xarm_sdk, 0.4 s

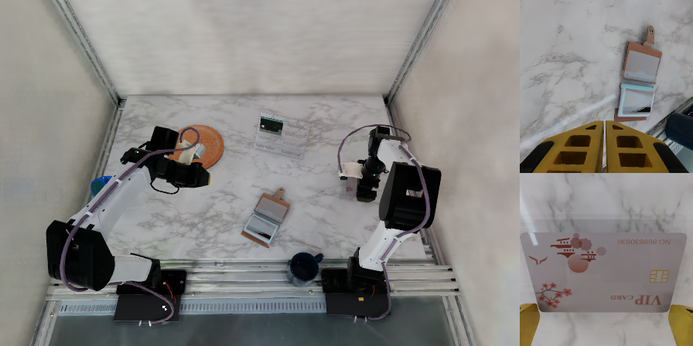R 307 -370 42, 1 0 -100, 98 -19 1, 85. L 261 140 163, 18 -61 -78, -27 -79 55, 0. Camera -173 -10 954, 51 -1 -86, -1 -100 1
right.set_servo_cartesian([306.5, -370.2, 42.3, 179.6, 0.0, 79.2])
right.set_gripper_position(773)
left.set_servo_cartesian([261.0, 140.0, 163.0, 144.5, -17.4, -6.6])
left.set_gripper_position(0)

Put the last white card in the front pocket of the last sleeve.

right.set_servo_cartesian([305.4, -370.1, 46.3, 179.7, 0.2, 79.0])
right.set_gripper_position(753)
left.set_servo_cartesian([261.0, 139.8, 163.2, 144.4, -17.5, -6.6])
